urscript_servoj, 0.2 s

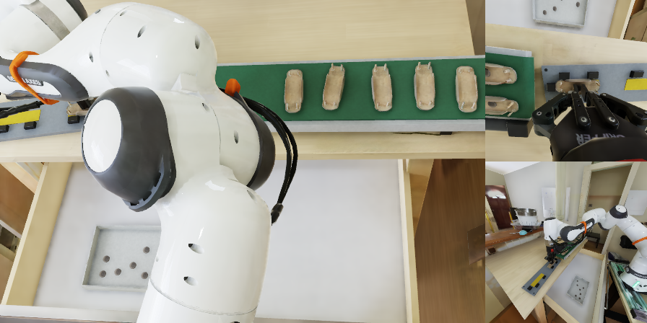R joints -35 56 67 -89 -54 109 50, 675 155 32, 1 1 -100, 18 98 1, 14. Camera -48 -193 848, 52 6 -85, -17 -97 -17
servoj([-0.6162, 0.9810, 1.1649, -1.5530, -0.9471, 1.9110, 0.8775])
rq_move(215)

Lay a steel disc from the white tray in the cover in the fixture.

servoj([-0.6245, 0.9656, 1.1828, -1.5569, -0.9388, 1.8830, 0.8452])
rq_move(246)
